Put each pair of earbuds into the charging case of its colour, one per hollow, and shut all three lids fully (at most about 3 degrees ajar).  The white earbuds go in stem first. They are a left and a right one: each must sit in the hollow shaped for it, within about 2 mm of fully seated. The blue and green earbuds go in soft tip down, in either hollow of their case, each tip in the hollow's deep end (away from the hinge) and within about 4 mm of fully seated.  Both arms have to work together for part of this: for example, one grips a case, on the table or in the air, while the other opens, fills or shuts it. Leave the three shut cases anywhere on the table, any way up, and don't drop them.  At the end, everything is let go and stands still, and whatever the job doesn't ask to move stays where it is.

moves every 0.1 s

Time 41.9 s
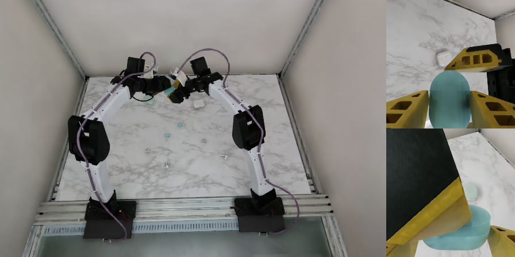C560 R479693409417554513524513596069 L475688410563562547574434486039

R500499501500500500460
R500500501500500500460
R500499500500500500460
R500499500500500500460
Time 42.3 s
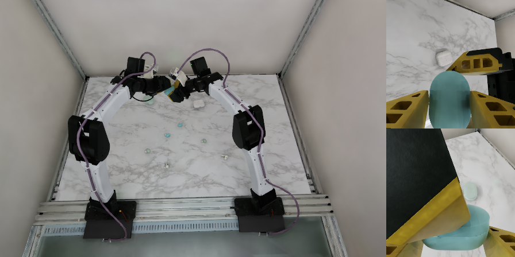C560 R479693409417554513524513596058 L475688410563562547574434486039

R500499500500500500460
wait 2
R500499501501501504490 L498498502499500495500
R500499501503502508490 L496496503498500491500
R500498502505503513490 L496494504496500485500
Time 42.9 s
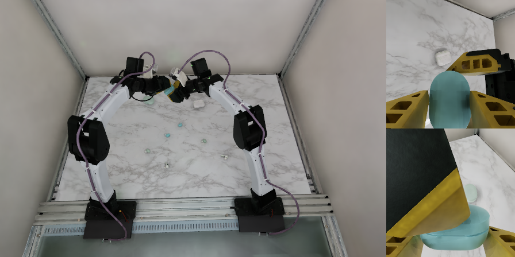C560 R479693409415551515525513596058 L475688410566560545572432486039

R499497503507503517490 L495494506495500480500
R497498504508502519490 L495495508495499477500
R498498505509502520490 L495495509495498476500
R499496505510502521490 L496493510495498476500
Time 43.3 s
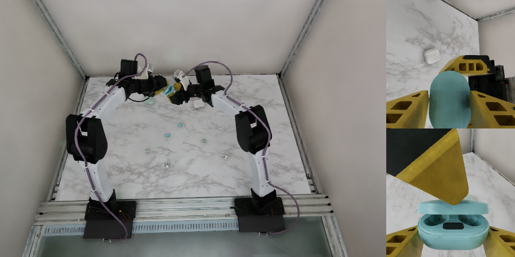C560 R479694409410537520527513595058 L474688410575551542560421490039

R500493505511503521490 L497490510495499475500
R501490505511503522490 L497488511495499475500
R501490505511503522490 L497488510495499475500
R500491504511503522490 L496490509494498476500
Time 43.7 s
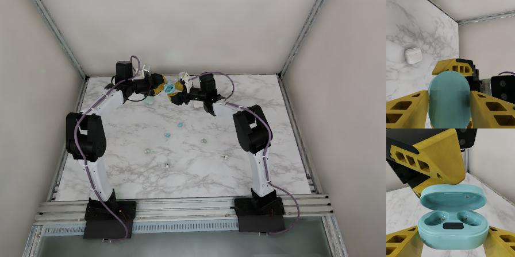C560 R479692410405515528530511595058 L473685412586533540538408495039

R499496504511503522490 L495495509494498477500
R499502504510503522490 L495502509492499478500
R501504504509504522490 L495505509491499478500
R503503503509504523490 L496504507491500478500
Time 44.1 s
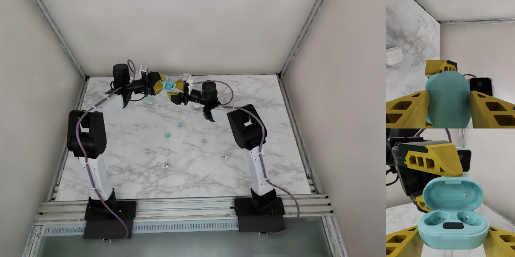C560 R479692412405497531531510595058 L472684414590518539520402500039

R503500501510505523490 L496501506491500478500
R503499499508504518490 L496500503493500484500
R501498497506503512490 L495499501496499489500
R500497497505502508490 L495498500498499494500
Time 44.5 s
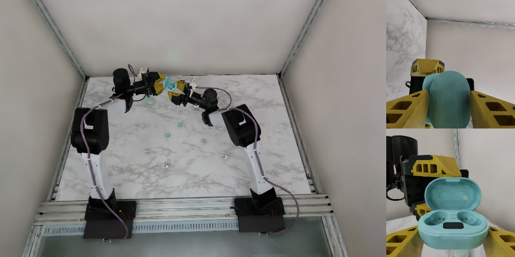C560 R480692413408481534533510594058 L473684416592505538502400506039

R500500497504501506490 L494501500499499497500
R499504497502500504490 L494505501498498498500
R499507498502500504490 L494507501498498499500
R499507498501500503490 L494508502498498499500
